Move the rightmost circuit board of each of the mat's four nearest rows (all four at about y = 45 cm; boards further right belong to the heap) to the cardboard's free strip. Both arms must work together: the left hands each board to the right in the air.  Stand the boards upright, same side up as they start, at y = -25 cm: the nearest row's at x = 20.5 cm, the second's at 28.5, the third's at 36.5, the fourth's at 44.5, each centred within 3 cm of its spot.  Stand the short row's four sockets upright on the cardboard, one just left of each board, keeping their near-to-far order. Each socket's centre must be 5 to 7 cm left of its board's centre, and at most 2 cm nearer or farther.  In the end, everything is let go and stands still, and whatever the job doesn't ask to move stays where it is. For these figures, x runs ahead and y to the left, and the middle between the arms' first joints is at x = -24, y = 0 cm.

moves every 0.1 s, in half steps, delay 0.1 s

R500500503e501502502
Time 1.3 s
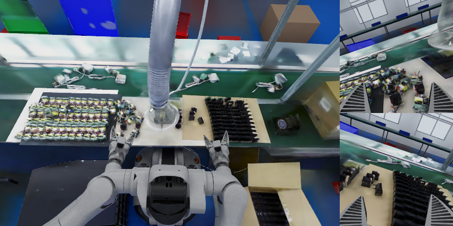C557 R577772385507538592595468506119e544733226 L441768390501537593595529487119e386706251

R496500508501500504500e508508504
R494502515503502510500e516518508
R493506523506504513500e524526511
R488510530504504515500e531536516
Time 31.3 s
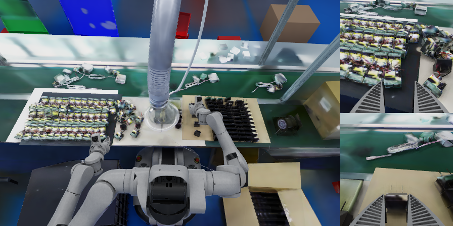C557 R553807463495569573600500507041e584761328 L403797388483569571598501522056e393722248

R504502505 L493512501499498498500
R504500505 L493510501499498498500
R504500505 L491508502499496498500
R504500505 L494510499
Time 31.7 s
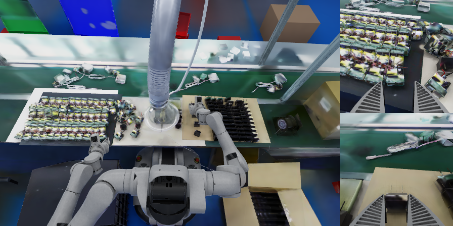C557 R553807463495569573600500507041e584761328 L401799388482570570597501524056e393723249

R504500505 L496508501498498497500
R502500503 L496504501
hold
hold
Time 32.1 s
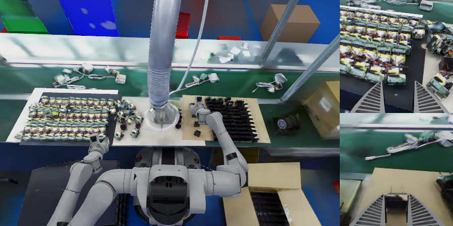C557 R554807463495568573600500506041e584761328 L401800388483570569597499525056e393724250

hold
R500500500500498500514 L502522499
R500500500500498500514 L504540499
R503474490500500500510 L499536506
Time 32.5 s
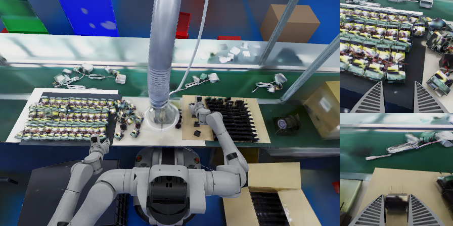C557 R554807463495568573600500507048e585761328 L402803388483571568597500524056e393724250

R501450479 L495526509
R496442470 L492512516
R493448465 L492500519
R491472476 L495496522
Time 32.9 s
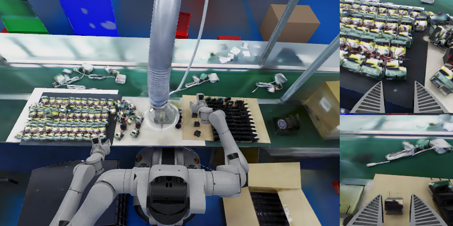C557 R556795460496568574600500506054e585761328 L400808390483571569597500525056e392727253

R492496486 L497498522
R495506491e519494498 L496500524
R497506492e522492498 L496500524
L498500514500500500495
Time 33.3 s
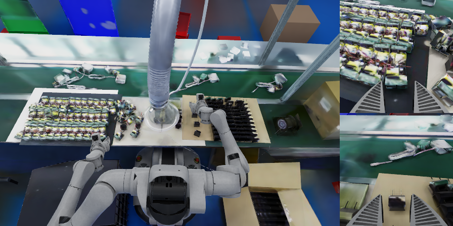C557 R554795458495568573600500507054e586760328 L399807395483571569597499525056e391728256

L499500506500500500495
L500502500500500500490
L502502499500500500490
L502500499500500500490
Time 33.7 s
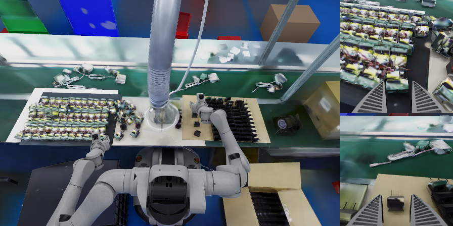C557 R555794458495568573600500506054e586760328 L399807395483570569597499525046e391729257

R496502498 L502500499500500500490
L500500500500500500495
L500500500500500500495
L503486498500500500495
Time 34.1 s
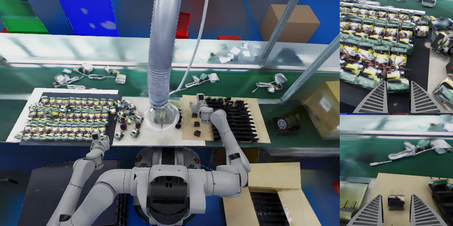C557 R554795458495568573600500507054e587760328 L399807395483570569597499525043e391729257

L505472496500500500505
L508466494
L508470494
L506476495
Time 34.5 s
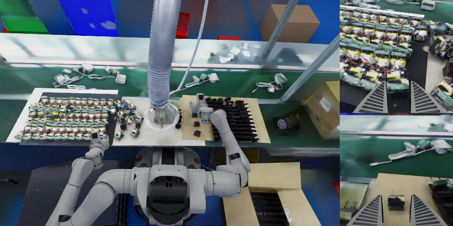C557 R554795458495568573600500507054e587760328 L400802395482570569597499525043e391728257

Re514494502 L505480496
Re516492500 L505484496
R508496504 L505488496
L505490496
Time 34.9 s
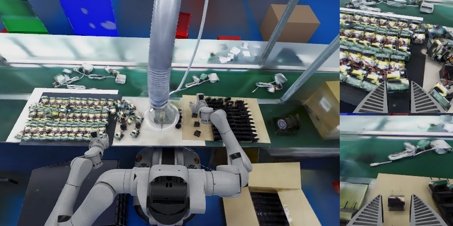C557 R554794458495568573600500507054e588759328 L400798394482570569597499525043e390727256

L503490498
L503490498
L503490498
L503492498
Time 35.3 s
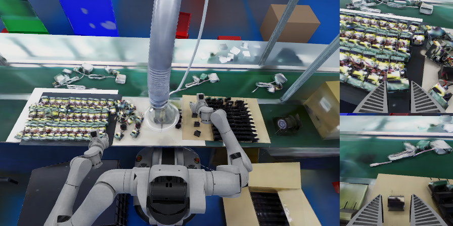C557 R554794458495568573600500507054e589759329 L401796394482570569597499525043e390727256

L503496498
hold
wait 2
R495498481505490496500 L522496498505514503500
R492494461508478494500 L542490498512526509500
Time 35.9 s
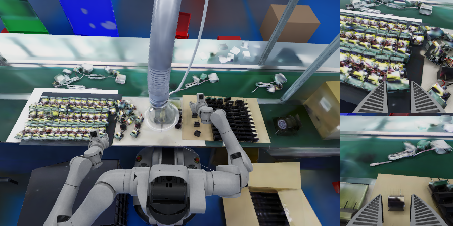C557 R553793457493567574600500510054e592758326 L403795394485569571598500521043e391725254

R495498445509472493500 L551490493514530512500
R500498442511470491500 L558490493516532510500
R500500439511470489506 L558490493515532509500
R499502437511470489506 L557490491515532509500
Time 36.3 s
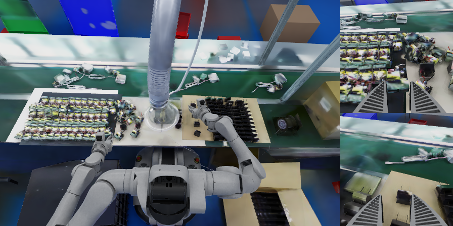C557 R551791448481562576596495528055e604755316 L412792394495561579600507501043e392719248

R496502437510468490506 L558488493516534510500
R498504436510468490500 L557490491516534510500
R498504436510470490500 L558492493516534510500e506488488
R492508432510470490500 L559492494517534512500e510500490
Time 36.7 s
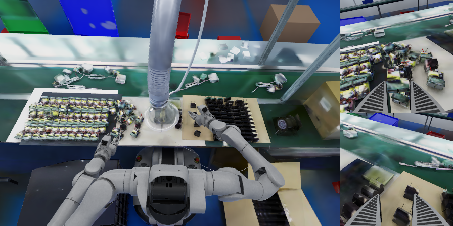C557 R549789436466556576585485550061e619743301 L427790392514550585595517475043e392711245

R491510433511470489500 L558490495517532512500
R487514432510468487500 L562490494516532513500
R484518428510468487505e510474439 L569494494517534515500
R485518430510470487505e495498432 L572496494517534515500e499518508
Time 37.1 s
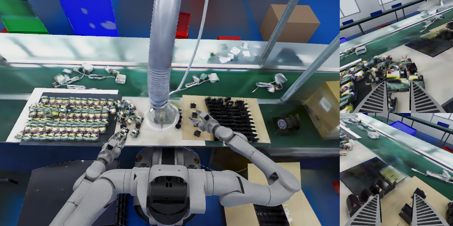C557 R548786427456551574573473563062e626732291 L438788391527543586587528459043e391711245

R486524427508474491500 L573496493515534516500e502524509
R485518433511474491500 L570492498515530516500
R491520453505484493500 L544494501510518510500
R492516458505484493500e486514463 L547496498510520510500
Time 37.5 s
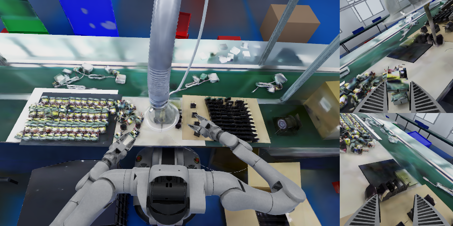C557 R545787416446548569558462572066e626731281 L451788390541539583573541445043e390714248

R491504456513478490500e484516457 L565500495512526516500
R496504465508486494500 L553500496510520513500e497520515
R493508462508486494500 L552498498511520511500e498522514
R491506459513480490500 L563498496514524514500
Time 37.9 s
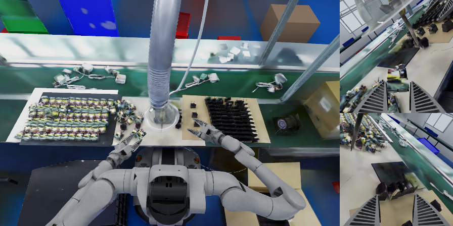C557 R543787409440547565545452575066e624732274 L463789388550537578559552438043e388716253

R493508462509484493500 L556500497510520513500
R494508464509486493500e492504473 L556500497510520513500
R492506458514482489500e491504472 L568502495512524516500
R494504467511484491500 L554500498511520514500
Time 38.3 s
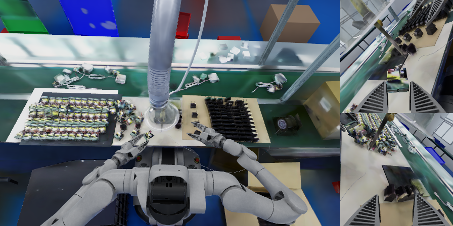C557 R541787401435545562532442575066e623731270 L476790387558537572543561434043e386719259

R492506463509484493500 L554498501511520514500
R490506462514482489500 L567502498511524517500
R491508466511484491500 L557500501510520515500
R491506466511484491500 L555498502510520515500
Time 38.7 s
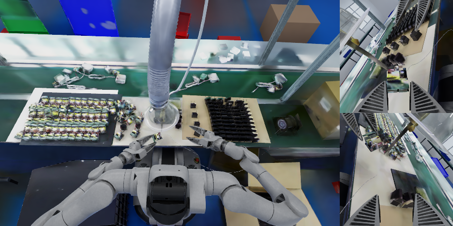C557 R539788395430543557520435573066e623731267 L487790386564539566527569433043e383721269

R489506463514482489500 L565502502510526515500
R488506469511484491500 L555498505510522513500
R486506473509486493500 L553496512510518513500
R482508474511484491500 L560500509507520515500
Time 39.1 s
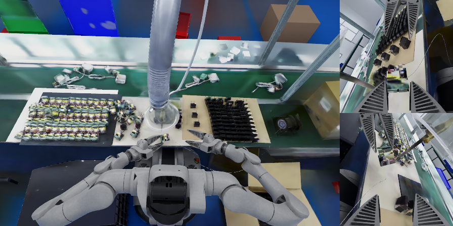C557 R536788389427543553507428569066e623730266 L500792384570542558511573433043e381724281

R479508473511484491500 L560492514508520514500e498514581
R485508481508490494500 L538488519509512508500e499510557
R482506496503496498500 L529490518507504505500
R475508504 L532496508504502505500
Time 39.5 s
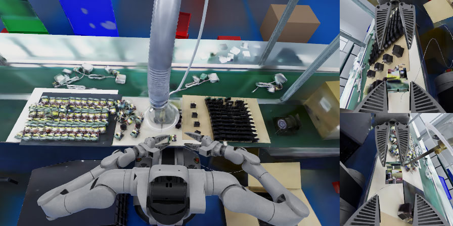C557 R532790385424543549500424566066e623730267 L509793385572545552500575434043e382728291

R477506510503498498500 L530490512
R483506511 L523490513
R489504509e492516503 L519492511
R492504509e492518499 L515494509
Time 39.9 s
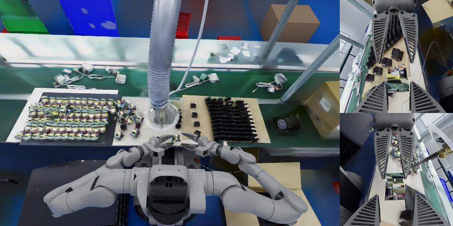C557 R527791386424543549499424565066e624731270 L515792386572546552499576435043e384733294

R493502508 L512494509
R495504507 L509496505503502500500
R494506505 L511496504
R495504507 L512498503
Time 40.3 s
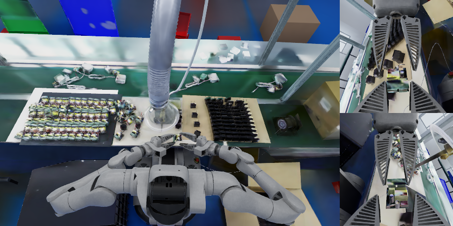C557 R526791386424542549499424565066e623733270 L517792386572545552499576435043e385735295

R495504507 L511498504
R498504504 L504498505
R501502504503500498495e492510496 L499500506
R502502503502500496495e493510495
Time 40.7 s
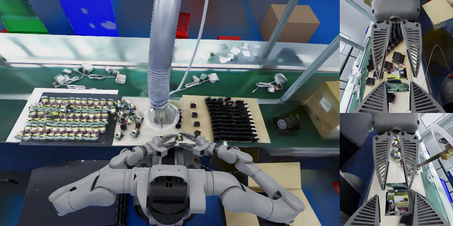C557 R525792387424543549499423564064e623733270 L519791386573545552499576435043e386737296

R501500502502500499490
R502500503502500499490
R502502503502500499490
R501502502500500500490
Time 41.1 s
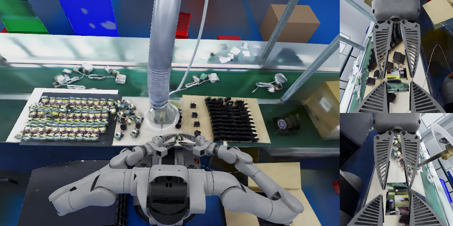C557 R525792387424543549499423564050e622734270 L518791387572545552499577436043e386737296

R502502499500500500490
R502500499500500500490
R500500500500500500495
R500500500499500498495
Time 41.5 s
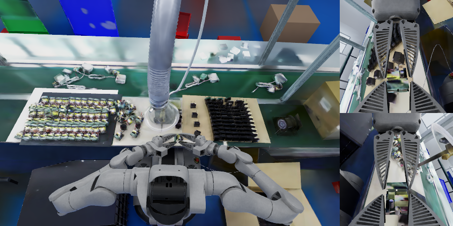C557 R525792387424543549498423564045e622734270 L518791387572545552499577436043e386737296

R500500500499500498495
R500500500500500500505
hold
hold
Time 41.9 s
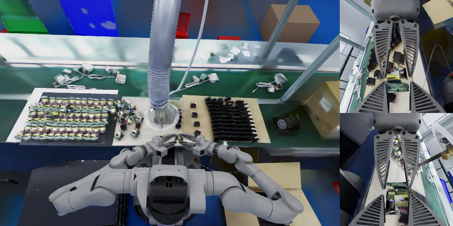C557 R525792387424543549498423564045e622734270 L518791387572545552499577436043e386737296

L500500500498500501520
L500500500498500501520
L500498500500500500513
L502496499
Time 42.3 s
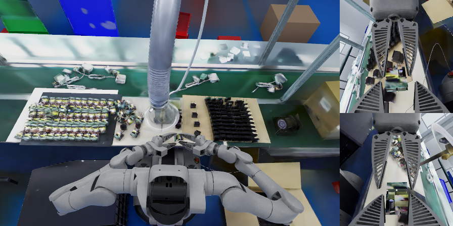C557 R525791388424543549498423564045e622734270 L518792387572546552498576436061e386737296

L502496499
L503498498
hold
R518500504495508504500 L471494492499498498500
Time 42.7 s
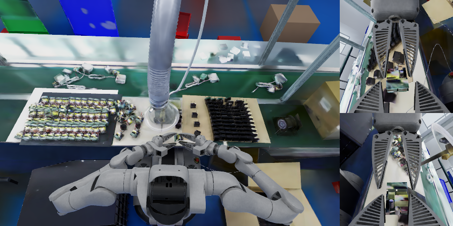C557 R525791388424543549498423564045e622734269 L518791387572546552498577436061e385734295

R537498509492516509500 L443488486499496496500
R540502509492518509500 L445500469496498495500
R535504506489520511500 L446514467493492488500
R536502510487522516500 L435518475491482482500
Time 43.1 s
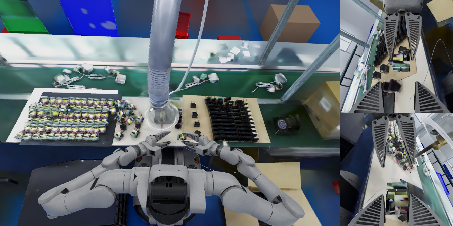C557 R532791389427541555511427568045e620735265 L506787387572541557506578437061e381725289

R528502506490518513500 L447522475490484485500
R529504508488520514500 L447520481491482482506
R531502511485524517500 L434512494491476476506
R523502507490516510500 L454514493492482483500
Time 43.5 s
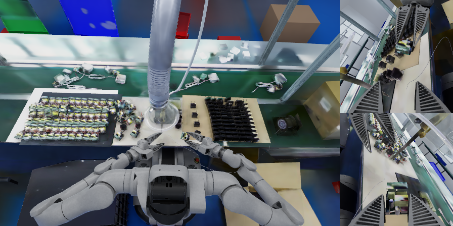C557 R537792391431538562528436571045e617735259 L494789386568534565525573436066e381721277

R521502507491514512500 L453510496492484486500
R523500510488518517500 L438502506491480482500
R523504507490516513500 L446506502490482485500
R522504505490516510500 L444504503490482485500
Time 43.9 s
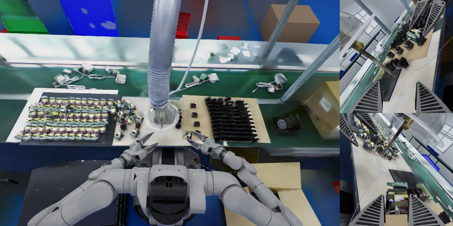C557 R540792392434536566540443572045e615736256 L485789386564531570538567436066e382720269

R525502509487520513500 L433500509489480483500
R522502508490518513500 L438502508489482486500e504484476
R521502507490518513500 L438502508489484486500e501482479
R523502507487520513500 L432500510488482484500
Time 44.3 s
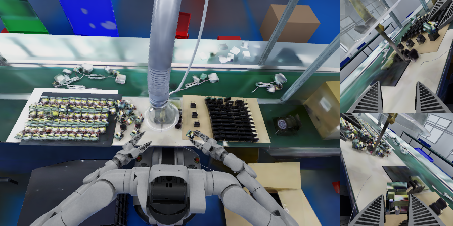C557 R545792393439536571553452570045e612737252 L473789389558529576553558438066e383717264

R522502505487518510500 L433502509486482486500
R522502505489520509500 L435502511486482486495
R525502506489522511500 L429502513486480486495
R522502505489520511500 L433504512487482487500
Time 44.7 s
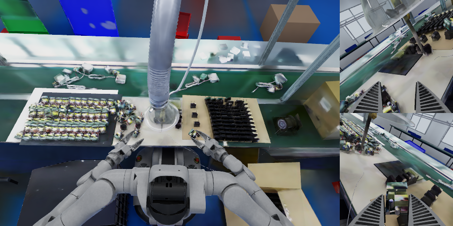C557 R550793394447538576568464565045e609737248 L458787392550530581568544441061e384714258

R525500506487520510500 L432510510486480488500
R526500507487522510500 L427510514483476488500e518502465
R522502505489520506500 L442508510485480491500e520508467
R522500505488522507500 L442504513487478490500
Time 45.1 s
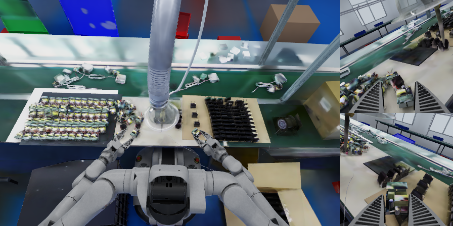C557 R554793396456541580578474557045e606737245 L445788395541535584579533448061e386713254

R526498507485524510500 L434506516484474487500
R519500505491518507500e493504498 L450508511488482491500
R522498508491520507500 L450510511487480493496
R526500507486526508500 L437510517484472490500e515514483
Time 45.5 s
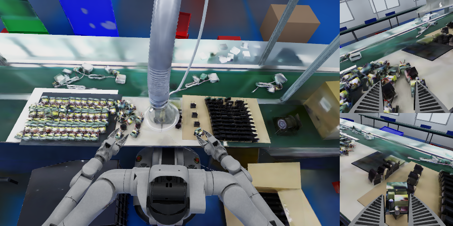C557 R559794396465546582587483547045e604738244 L434790397532540586587523456060e388714251

R518496506491518505500 L459508509489482493500e516518485
R519492511491518505500 L457506511489480493500
R527494512488528507500 L443512515484472492500
R530492515488532507500 L437516517481468492500
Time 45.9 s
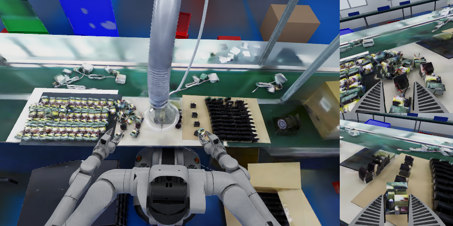C557 R564795397478553582595492531045e599744246 L422792400518548586595513472057e390717250

R526492513486532508500 L441516516481468492500
R527492515487532506500 L442516517481468492500
R525492519488532504500 L442516517481468492500
R519510518492526503500 L446512519484472492500
